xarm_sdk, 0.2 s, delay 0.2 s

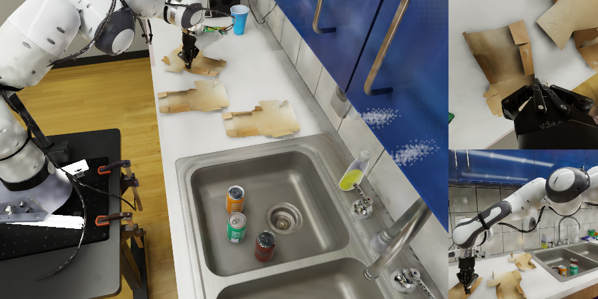R 502 539 33, -17 6 -98, -74 -67 9, 2. Camera 407 -573 789, 14 62 -77, 97 -22 0
arm.set_servo_cartesian([502.1, 538.7, 32.7, 174.7, 9.1, -48.6])
arm.set_gripper_position(20)

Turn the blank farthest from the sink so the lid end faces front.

arm.set_servo_cartesian([488.7, 575.0, 33.5, 174.2, 9.7, -70.7])
arm.set_gripper_position(5)
